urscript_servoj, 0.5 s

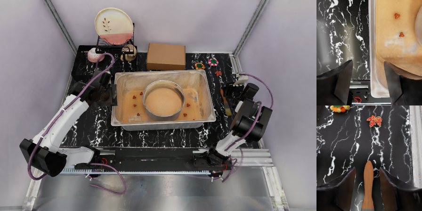R joints -31 95 38 31 -34 -14, 399 -443 85, 93 9 -35, 9 -100 -2, 41. L joints -25 70 70 -62 -11 -24, 245 212 194, 50 -2 -87, 3 -100 4, 53. Camera -176 -18 937, 48 -1 -88, -2 -100 0
servoj([-0.5483, 1.6609, 0.6719, 0.5357, -0.5903, -0.2470]) # right
rq_move(133) # right
servoj([-0.4431, 1.2248, 1.2253, -1.0854, -0.1872, -0.4248]) # left
rq_move(97) # left

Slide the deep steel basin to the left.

servoj([-0.5480, 1.6296, 0.6619, 0.5142, -0.5795, -0.2488]) # right
rq_move(132) # right
servoj([-0.4504, 1.2248, 1.2123, -1.0806, -0.2050, -0.4358]) # left
rq_move(96) # left
